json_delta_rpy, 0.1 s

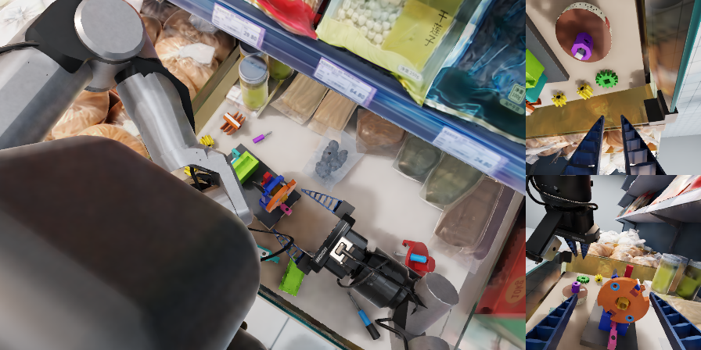R 300 -59 126, 8 100 -1, 96 -8 26, 90. L 219 159 106, 15 47 -87, -96 29 -1, 20. Camera 112 -112 886, 28 18 -94, 54 -84 0

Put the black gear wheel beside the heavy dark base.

{"right": {"position": {"x": -7.4, "y": -0.5, "z": 8.8}, "rotation": {"roll": -1.3, "pitch": -7.7, "yaw": 2.2}, "grip": 0.51}, "left": {"grip": 0.19}}
